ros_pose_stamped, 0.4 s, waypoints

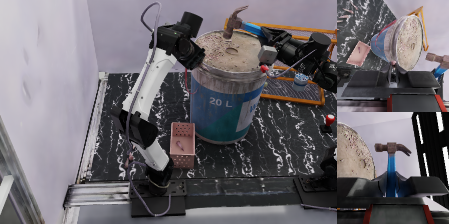R 235 -38 487, 64 74 21, -7 -21 98, 25. L 211 167 402, 77 -20 -60, 34 -67 66, 14. Camera -738 297 997, 76 -3 -65, -4 -100 0
right_pose: {position: {x: 0.2347, y: -0.0381, z: 0.4867}, orientation: {x: 0.242, y: 0.582, z: 0.738, w: 0.241}}
right_gripper: {position: 0.0247}
left_pose: {position: {x: 0.2113, y: 0.1667, z: 0.4025}, orientation: {x: 0.838, y: 0.314, z: 0.365, w: 0.258}}
left_gripper: {position: 0.0142}

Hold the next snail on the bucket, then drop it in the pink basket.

right_pose: {position: {x: 0.2333, y: -0.0414, z: 0.4895}, orientation: {x: 0.242, y: 0.580, z: 0.739, w: 0.242}}
right_gripper: {position: 0.0000}
left_pose: {position: {x: 0.1823, y: 0.2034, z: 0.3015}, orientation: {x: 0.875, y: 0.304, z: 0.363, w: 0.100}}
left_gripper: {position: 0.0000}
